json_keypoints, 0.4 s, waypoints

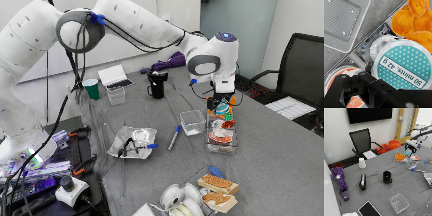R 771 -193 127, 17 15 -97, 97 14 19, 80. Camera 252 -727 635, 33 75 -57, 89 -44 -7
{"arm": {"points": [750.9, -211.1, 243.8, 722.9, -200.2, 117.4, 820.0, -186.2, 136.6]}}

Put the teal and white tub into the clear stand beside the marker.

{"arm": {"points": [673.1, -145.3, 256.5, 647.1, -157.3, 136.2, 700.0, -129.2, 136.8]}}
